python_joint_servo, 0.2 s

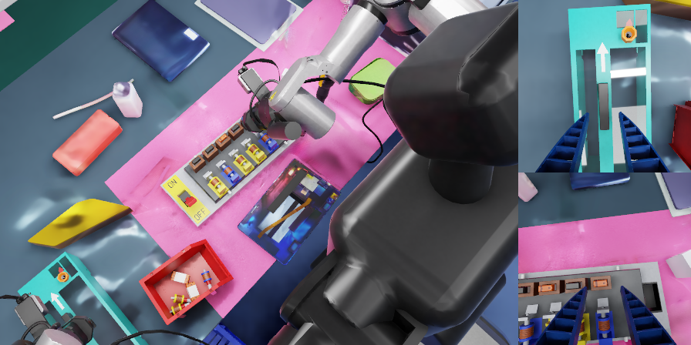R joints -82 -35 95 -103 -39 73 21, 426 -65 126, 53 -6 -84, -13 -99 -1, 43. L joints -1 76 -4 -74 84 56 112, 349 570 135, 34 -2 -94, -6 -100 0, 38. Camera 62 298 1150, 23 -24 -94, -73 -69 0
right.servo_j([-1.428, -0.618, 1.659, -1.801, -0.676, 1.278, 0.360])
right.gripper.move(0.043)
left.servo_j([-0.015, 1.323, -0.078, -1.291, 1.470, 0.981, 1.946])
left.gripper.move(0.038)

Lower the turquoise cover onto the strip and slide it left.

right.servo_j([-1.442, -0.594, 1.552, -1.805, -0.794, 1.429, 0.539])
right.gripper.move(0.080)
